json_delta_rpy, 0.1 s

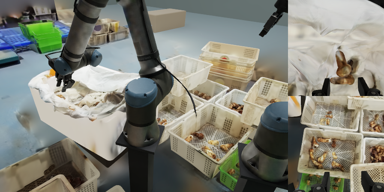R 499 -206 752, 13 33 -93, 93 -36 0, 50. L 166 759 458, -15 42 -89, 34 87 35, 46. Camera -580 16 979, 81 28 -52, 33 -94 0

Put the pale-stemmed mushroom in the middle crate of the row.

{"right": {"grip": 0.56}, "left": {"position": {"x": -1.9, "y": 5.4, "z": -12.1}, "rotation": {"roll": 0.0, "pitch": 0.0, "yaw": -0.5}}}
